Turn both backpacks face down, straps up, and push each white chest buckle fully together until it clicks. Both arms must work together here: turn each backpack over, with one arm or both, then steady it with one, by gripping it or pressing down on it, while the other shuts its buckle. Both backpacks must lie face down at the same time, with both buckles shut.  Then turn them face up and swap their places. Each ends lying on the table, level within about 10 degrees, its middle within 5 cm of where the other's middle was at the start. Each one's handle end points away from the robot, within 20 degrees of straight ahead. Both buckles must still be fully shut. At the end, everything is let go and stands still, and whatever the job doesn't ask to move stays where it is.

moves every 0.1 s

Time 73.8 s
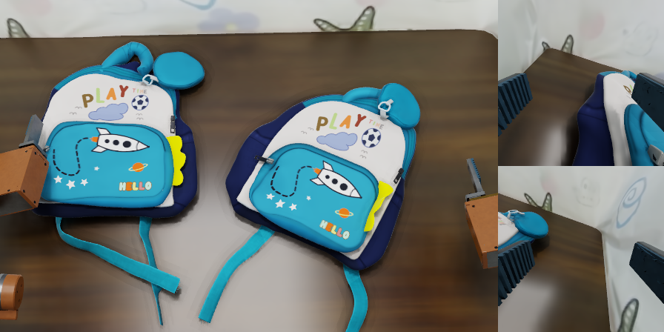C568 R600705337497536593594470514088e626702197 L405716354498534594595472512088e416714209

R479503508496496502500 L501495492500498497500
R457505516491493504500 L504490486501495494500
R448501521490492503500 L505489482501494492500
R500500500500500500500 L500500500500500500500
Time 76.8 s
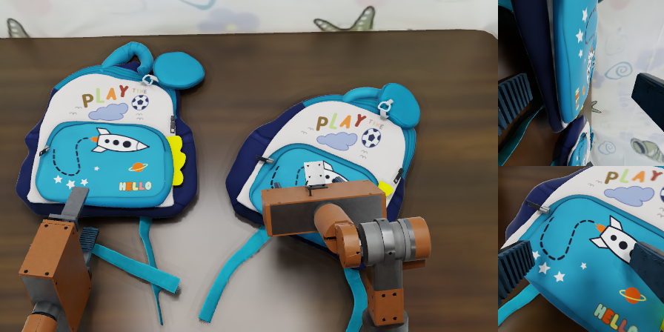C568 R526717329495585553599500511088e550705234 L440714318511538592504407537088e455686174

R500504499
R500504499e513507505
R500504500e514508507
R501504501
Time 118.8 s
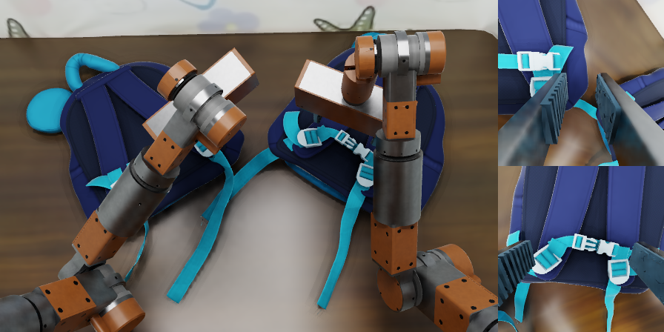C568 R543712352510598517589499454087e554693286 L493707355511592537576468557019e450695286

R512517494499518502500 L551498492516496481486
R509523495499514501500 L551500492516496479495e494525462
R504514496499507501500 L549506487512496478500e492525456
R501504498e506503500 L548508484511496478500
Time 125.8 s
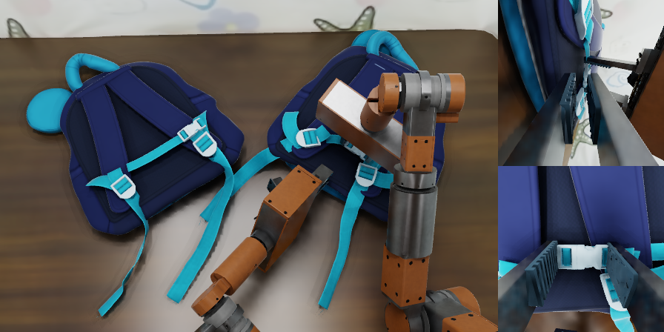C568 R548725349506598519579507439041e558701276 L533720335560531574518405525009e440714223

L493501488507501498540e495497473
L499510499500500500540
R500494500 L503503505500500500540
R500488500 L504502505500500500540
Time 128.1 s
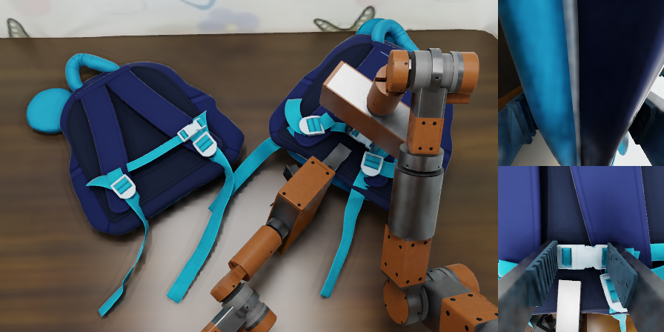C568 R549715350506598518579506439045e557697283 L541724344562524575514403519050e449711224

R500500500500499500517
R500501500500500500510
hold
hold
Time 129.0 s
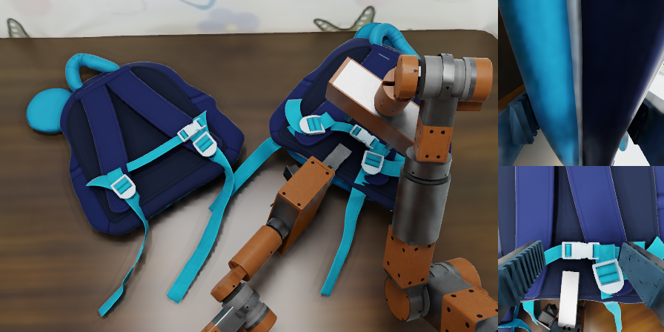C568 R552705350509595530579511440074e558697284 L541724344562524575514403519049e449711224

R528451490524501495520
R529450488524501498508
R528453488522502503500
R526455488519501508500
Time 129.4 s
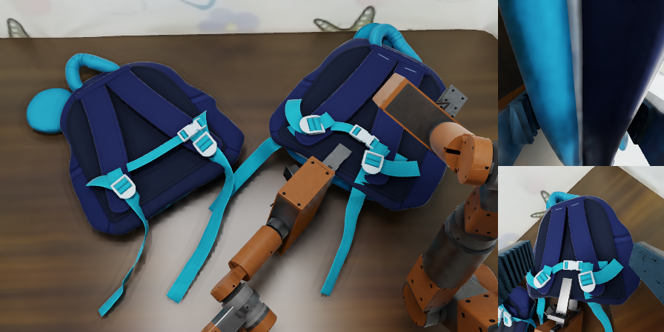C568 R563686345510582557578529444087e564700282 L541724344562524575514403519048e449711224

R506479491510505505500 L496485499502501502490
R487500492502510501500 L491471498504502504490
R477507491499509501500 L478462497510505508490
R478506493500509502500 L468460497513508512490
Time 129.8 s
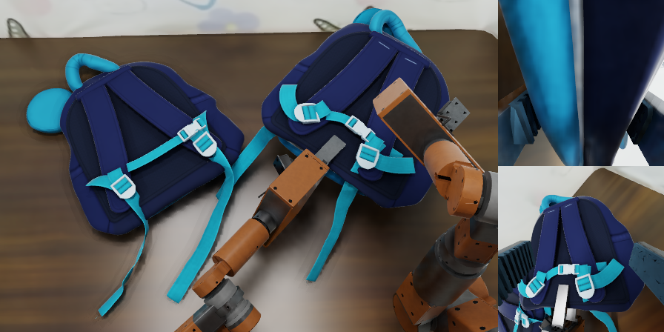C568 R561682341513577562569538439087e561700279 L536713343563523574521403512048e440714229

R477507493500508503500 L460462497517506515490e444510530
R475508492500507503500 L454460498520503516490
R475507493501507503500 L453464497520497515490
R474507494502506503500 L453465498522493514490e489501471
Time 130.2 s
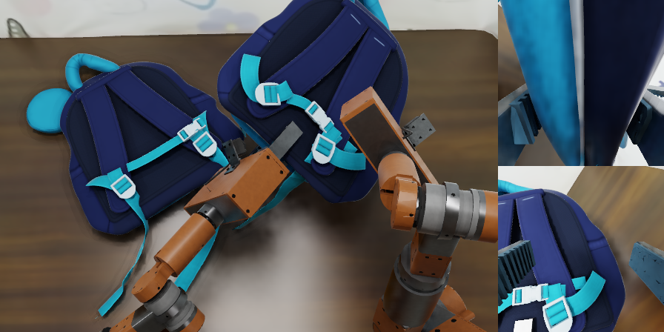C568 R550685338518577561558542430087e553701271 L514694342559515579547414481047e419717235

R474508494502505504500 L456469496520490514490e506499457
R473508494502504505500 L457471495518487514490
R473508495502503505500e497503488 L458473496516485515490
R473508496503502506500e501504490 L460475496515485516490e519492460
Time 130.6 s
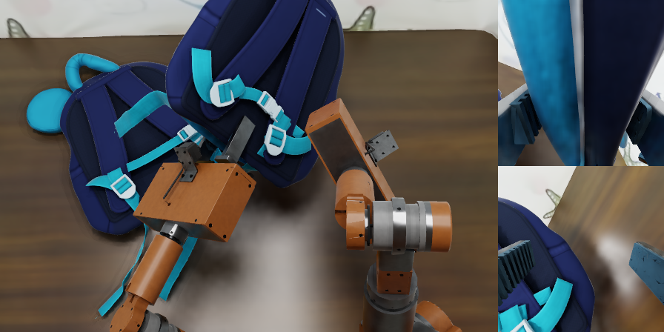C568 R538688336515576563550549429087e550702263 L496681340540503592571436471047e423716219

R474507497504500507500 L461478496514486518490e517492464
R474508497503499507500 L461482497512486520490
R474508497503499508500 L463484497510487521490
R472508498503498509500 L463485496508488523490e502496485
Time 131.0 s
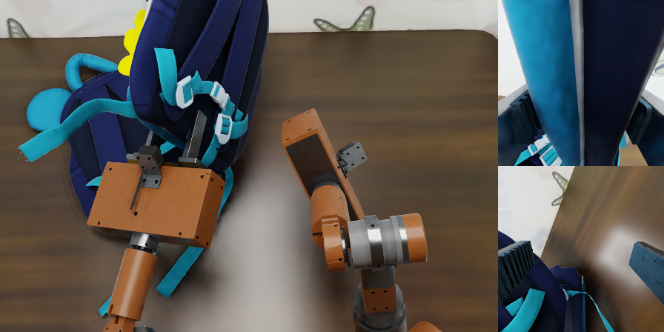C568 R527692335506573568544559432087e551704256 L479672339520496598592468479047e426714209

R473508498503496509500e508507490 L466489496506490524490e500496487
R473508498503495509500e512508491 L466493497504491525490
R475508499503495509500 L469497497502493527490
R475508498502495509500 L472498497501494527490e490500496
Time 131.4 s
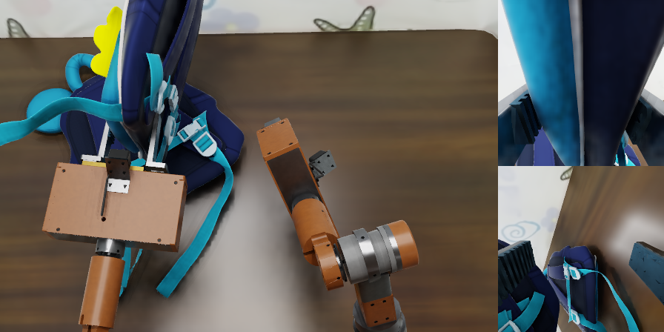C568 R514694334489570571540568439087e554707251 L464670337509497600599509491047e422714207

R475509497502494509500 L476499497501495526490e496499494
R474509497502494509500 L477501498500495526490
R475509497502494508500 L480500499499495527490
R474508496502493507500 L484499499499495527490e503500500
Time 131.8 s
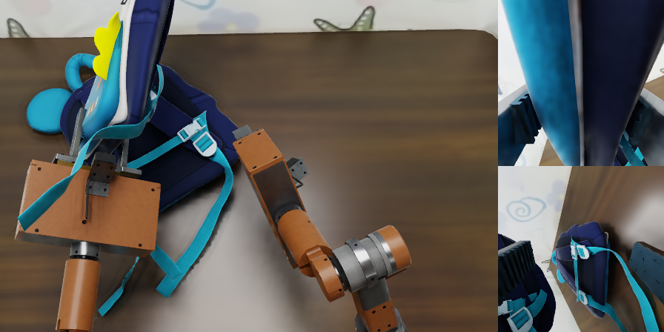C568 R503698333473565571536575445087e559709245 L455670336502501600587549497047e420714207

R475508495502493506500 L488499500499495527490e511499497
R474507495502493507500 L489500500498494527490
R476508495502493506500 L489499500498495526490
R477508494503493505500 L489499501499496526490
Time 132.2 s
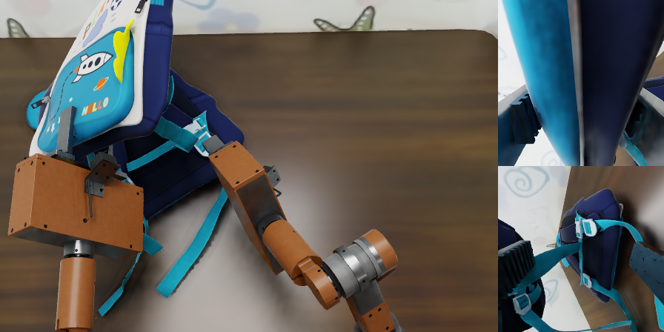C568 R491700330459559570534581452087e564712243 L449670336493504600559581501047e422714208

R478508494503493504500 L485500501499497526490e504499496
R479508493503493504500 L482501501498497525490e503498492
R480507494503493504500 L476503501498497524490
R481507494503493503500e508503493 L474503501498498524490
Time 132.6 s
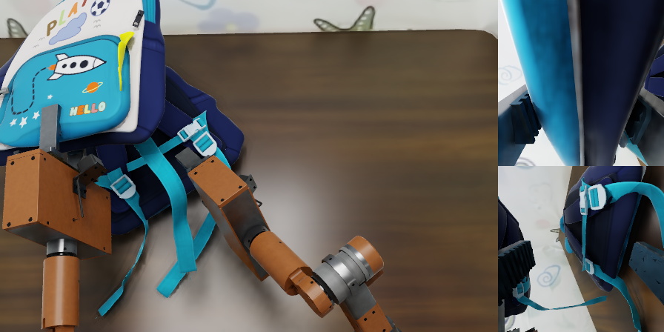C568 R482703328448553567534585460087e569713241 L441670336488504599524597499047e418714208

R482507494504494503500e507502492 L471503501499498523490e472499498
R482507492504494503500 L470503501499499522490e465498496
R490504495502497501500 L482503500499500512490
R498502499 L495500500
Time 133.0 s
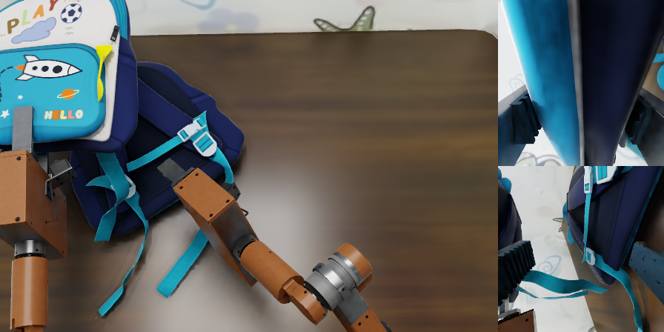C568 R476706325442548566534588466087e572714239 L431671336486503599500600497047e408714208

hold
hold
hold
hold
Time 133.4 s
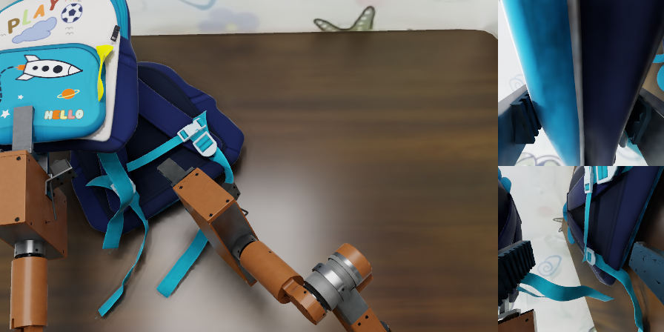C568 R476706325442548566534588466087e572714239 L431671336486503599500600497047e407714208

hold
hold
hold
hold
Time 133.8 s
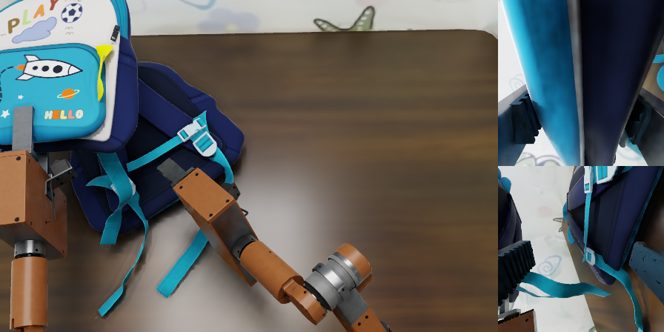C568 R476706325442548566534588466087e573715239 L431671336486503599500600497047e407714208

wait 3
R496515502503499503500
R492530504507499507500
R495539503506500505500
R495538501504499504500
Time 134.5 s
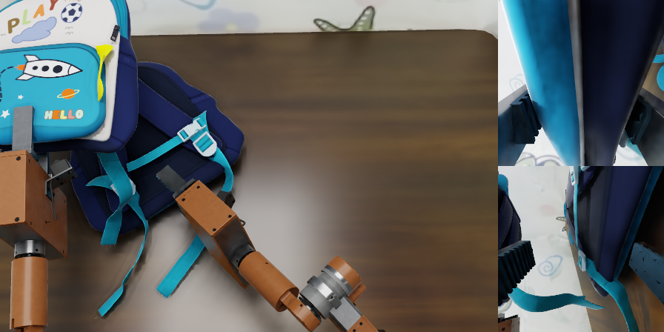C568 R473717327437537569526593474087e581716235 L431671336486503599500600497047e407714208

R497533501502499503500
R500527501e504500489
R500515500e499499491
R500505500
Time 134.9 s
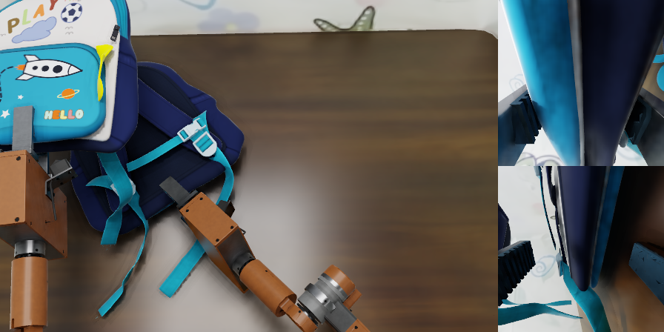C568 R473726327437535569525594475087e584716233 L431671336486503599500600497047e407714208

hold
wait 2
R500501500
R500503499
R500504499
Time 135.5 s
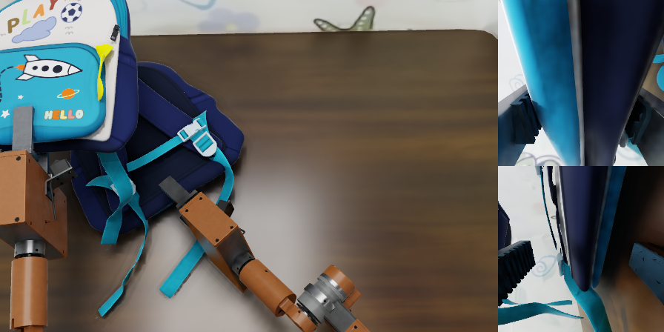C568 R473726327436535569524594475087e584716233 L431671336486503599500600497047e407714208

R500505500
R500505500
R500505500
R500505500
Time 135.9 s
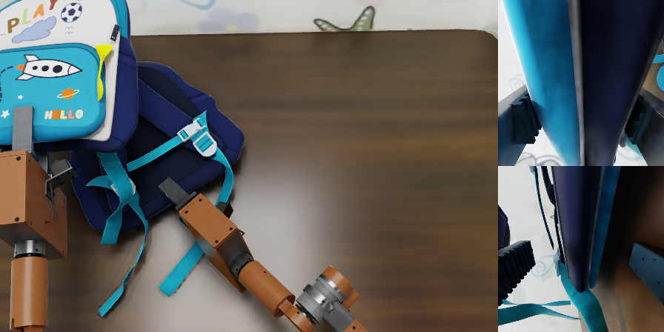C568 R472728327436534569524594475087e584716232 L431671336486503599500600497047e407714208

R500504500
R500500500
R500500500
hold
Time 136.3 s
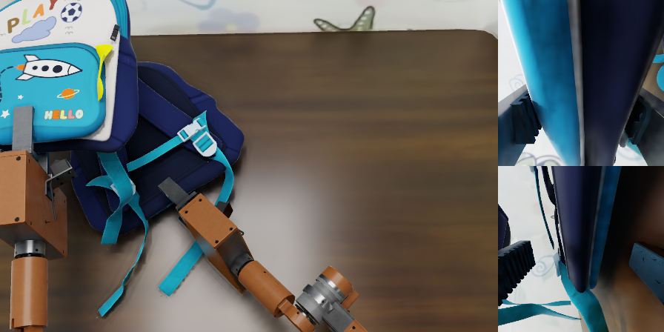C568 R472728327436534569523594475087e584716232 L431671336486503599500600497047e407714208

R501500500
R501499499
hold
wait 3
R498497504
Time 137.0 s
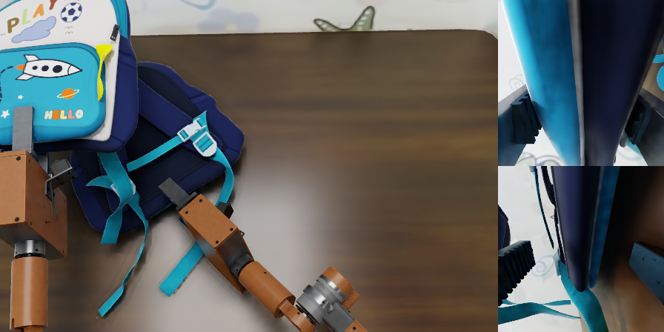C568 R472728327436535569524594475087e583716233 L431671336486503599500600497047e407714208

R495494507
R489496513
R484498518
R484498518
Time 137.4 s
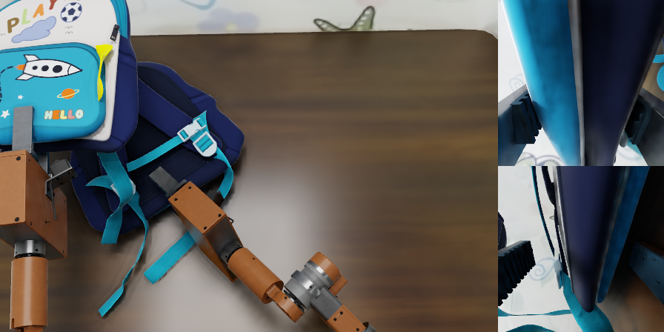C568 R468728332436535569525594474087e579716238 L431671336486503599500600497047e407714208

R485498517
R488499514
R491499511
R495499506500500500460
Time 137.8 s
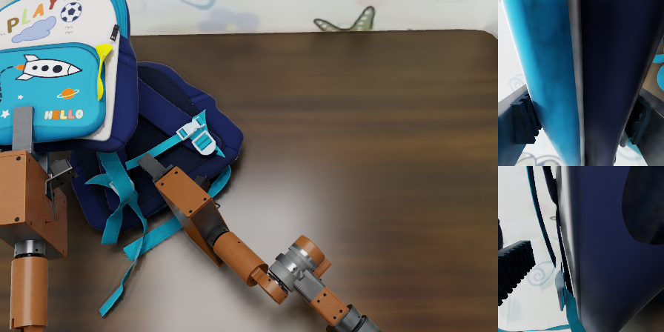C568 R463728337436535569525593475087e574715243 L431671336486503599500600497047e407714208

R499499501500500500460
R500500500500500500460
R500500500500500500460
R500500500500500500460
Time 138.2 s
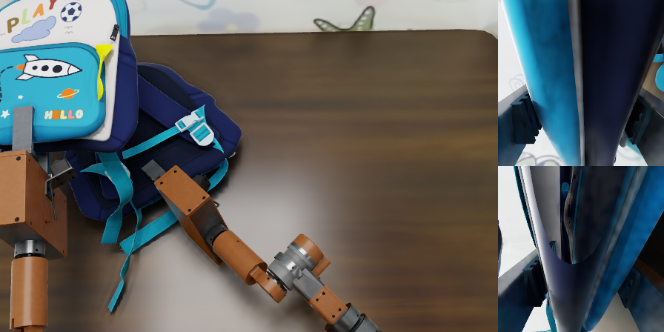C568 R463728338437536569525593474043e574715243 L431671336486503599500600497047e407714208

R500499500500500500460
R500500500500500500460
R500500500500500501460
hold
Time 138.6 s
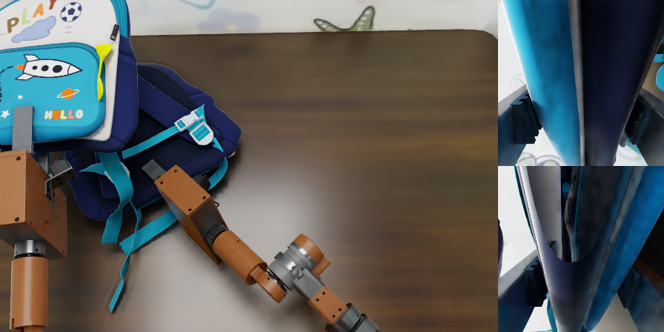C568 R463727338436535569524594474042e574715243 L431671336486503599500600497047e407714208

hold
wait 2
R501492500503500502490
R502485499506500503490
R503482498506500504490
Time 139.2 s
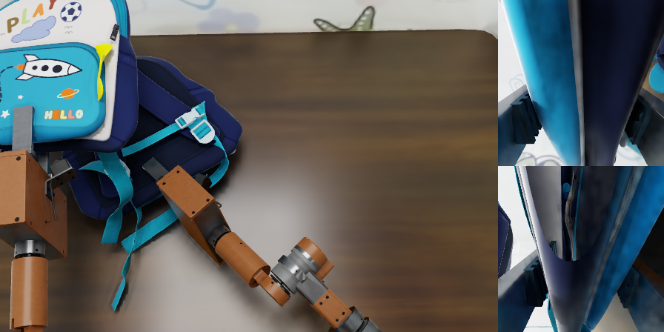C568 R463724338436531570522595478042e575715242 L431671336486503599500600497047e407714208

R503480498507500505490
R502489499504501503490
hold
hold
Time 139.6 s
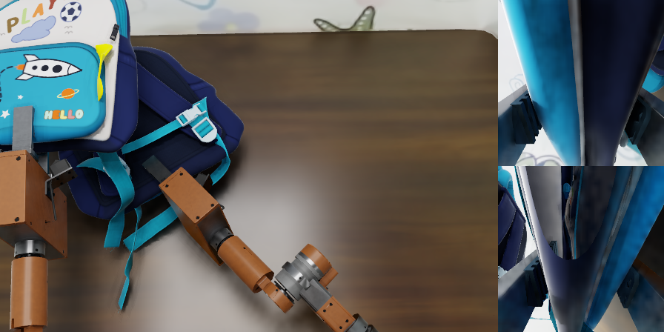C568 R464720337435524572517597483042e576715239 L431671336486503599500600497047e407714208

hold
hold
R516493496501502501490
R533486493501505502490
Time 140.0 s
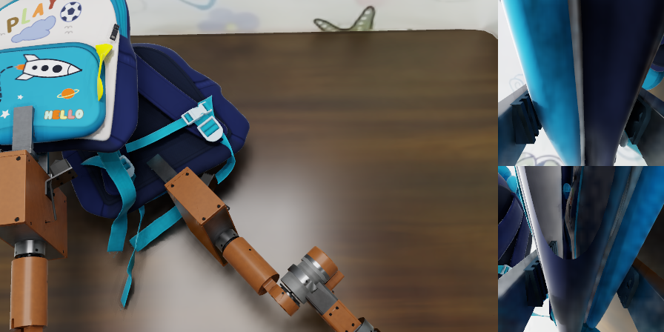C568 R468717336436522574515598484042e578715236 L431671336486503599500600497047e407714208

R547488491503508499490
R556492488505510496490
R558490488508510491490 L501501500
R558488489510510487490 L501501499e505499495
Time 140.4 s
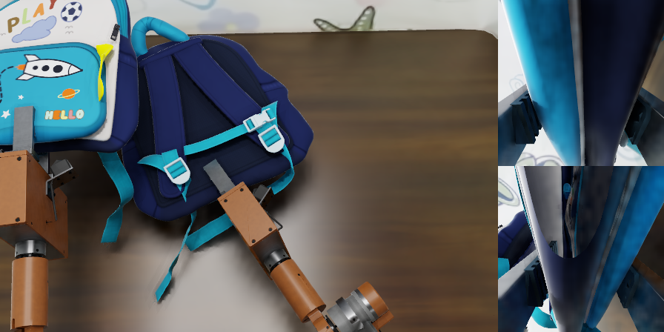C568 R489712333447520583521597490042e585715220 L432671336486503599500600497047e407714208

R556484487512510483490e503486447 L505516496498502500490e497496486
R554483484512509480490e499482446 L510532494496504500490
R548481481510508477490 L515541495496503500490
R541484479508508475490 L518546496496502500490
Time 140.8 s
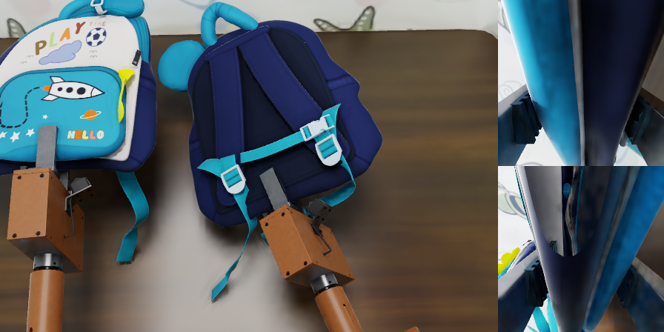C568 R512704328464516592549587504042e587708199 L436682334490506599501600494047e404711201

R535482478507506474490 L518545498496501500490
R531483477505505474490e505485471 L517542499
R527484479505504474490 L517538500498500500490
R523486481505503473490 L516536501
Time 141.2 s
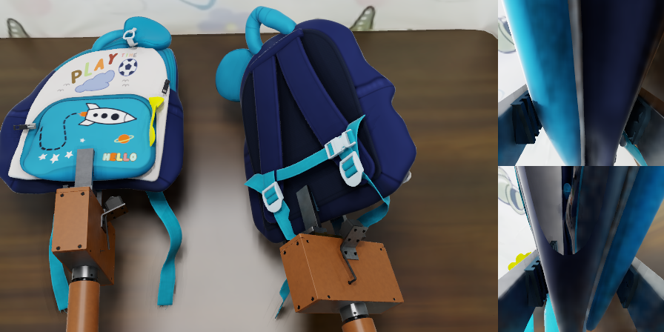C568 R528695318481516597583555508042e588701185 L444703334491511599501599489046e405710199

R519489485506502473490 L509532502496500500490
R517491488506502473490 L504530503494500500490
R513495492506501474490 L501528503495500500490
R510497495506501474490 L500528503494500500490
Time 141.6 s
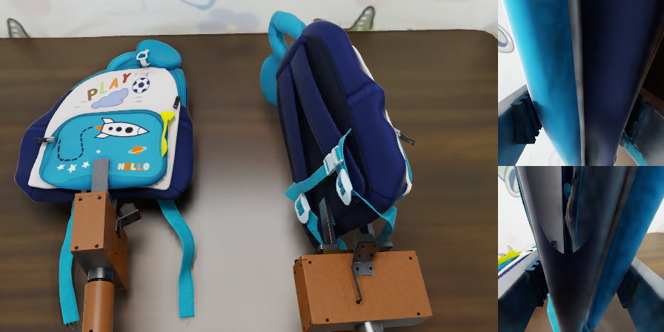C568 R535692315488512598597521509041e590697180 L446714335491517598502598483046e406711200

R507499498507501473490e498494493 L500524502491500500540
R504501500507501474490e500498497 L500518500490500500540
R504504500506501473490 L501518499488500499536
R503505501505500473490 L501518500486500499524
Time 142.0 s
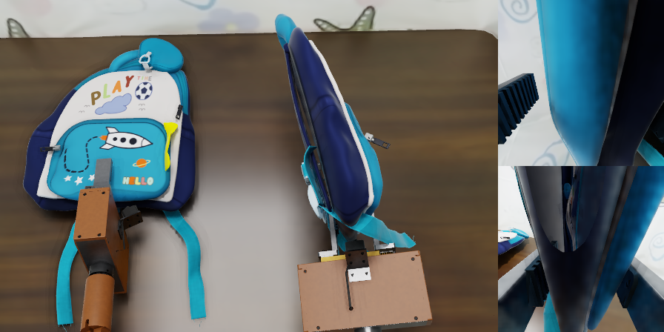C568 R538692314493504600596472507041e590697179 L445725335491535593503594465082e410711201

R503507502503500473490 L501513499485500499512
R504507502501501473490 L501506499485500499500
R504509502499500472490 L502503490487500498500
R504511503498500473490 L503501482489500499500
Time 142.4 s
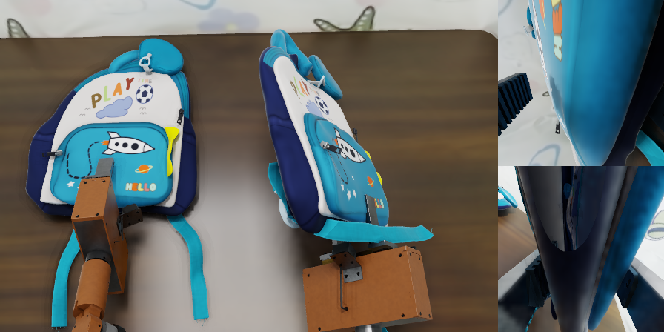C568 R539695315495504600574433507041e589696178 L446727332492554584504584446088e416713205

R505512503497500474490 L502486479494500500500
R505512502496499474490 L502471480
R505512501497499474490e496496496 L502460489
R505511501499499475490e500500500 L501451498
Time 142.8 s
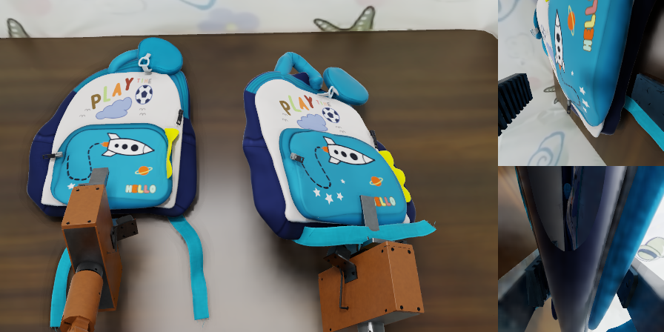C568 R541701316496509600541409510041e585694176 L446714325492558581504581442088e424712203

R504510501500498476490 L501469502e533499509
R504511500500499477490 L502491501e521496497
R504510500501500478490 L501502499
R503510500501500479490
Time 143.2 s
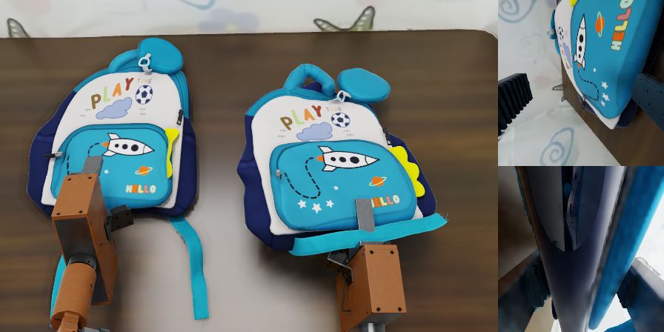C568 R543705316498508600506401508041e585694176 L446708326492557582505582444088e432712205

R501517501498499488490
R500524502495499497490e501503504 Le511496495
R501526503495501500490e499504505 Le514495494
R500526503495501500490
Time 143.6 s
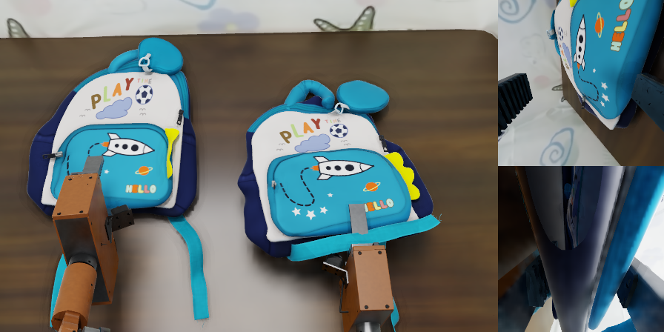C568 R543714317498514599498401514041e584695177 L446708326492557582505582443088e434711204

R500523501491500501540
R501519500488500500540
R504518499486501500540 Le513496495
R502517499486501501528 Le513495495
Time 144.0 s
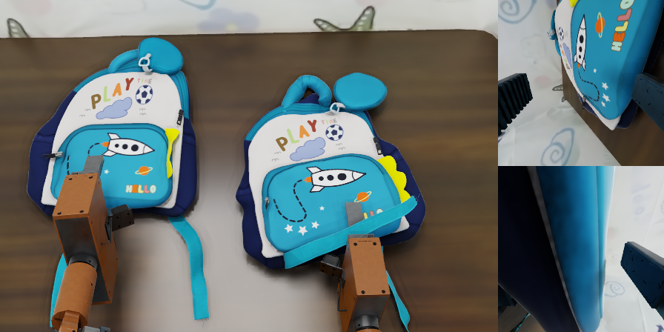C568 R543724317498533594498406533078e577692176 L447708326492557582505582444088e436710203

R501513500486500500516
R500508500486500499500
R499502495487500500500
R500501489486500501500 Le511496497
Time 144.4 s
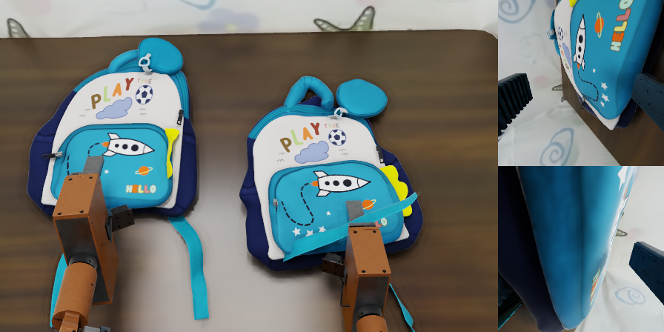C568 R544727316499550586497414550087e580697182 L447708326492557582505582443088e437710202

R500489481492500501500 Le511496496
R499477474497500500500
R505466482
R512457493
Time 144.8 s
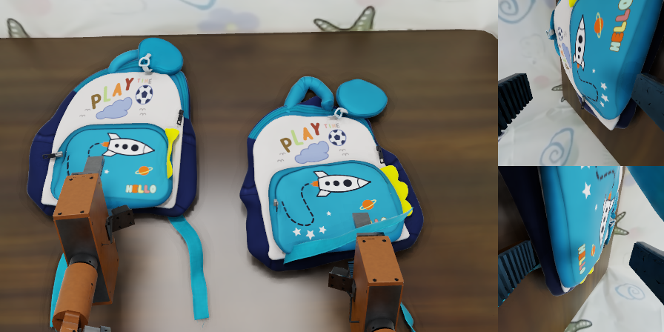C568 R545715307499558582497418558087e579694178 L447708326492557582505582443088e439709201

R528470496500501501500
R542488494500501502500 Le510496497
R547496493 Le510496497
R546498493500501500500
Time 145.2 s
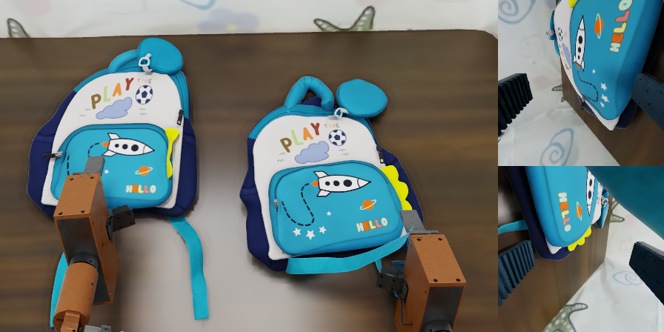C568 R562709306498558582500418558087e592696178 L447708326492557582505582443088e441708200

R543501493
R541502494500501500500
R524502497e524491492
R507501499e503495494
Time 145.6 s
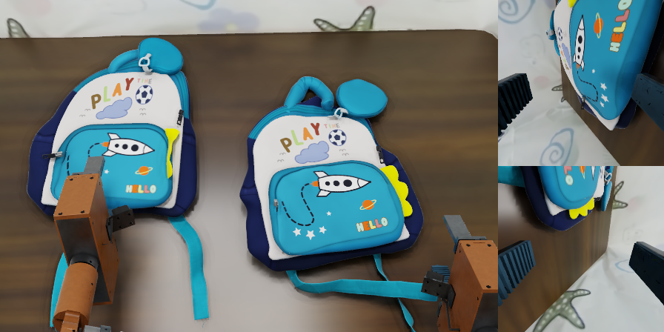C568 R575709304499558582501418558087e607694177 L447708326492557582505582443088e441708200

hold
hold
hold
hold
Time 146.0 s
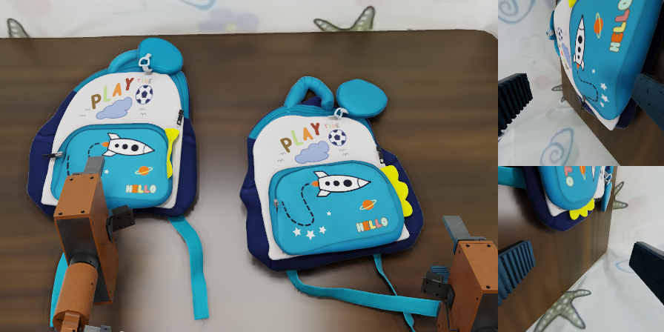C568 R575710304499558581501419558087e607694177 L447708326492557582505582443088e441708200

hold
hold
hold
hold
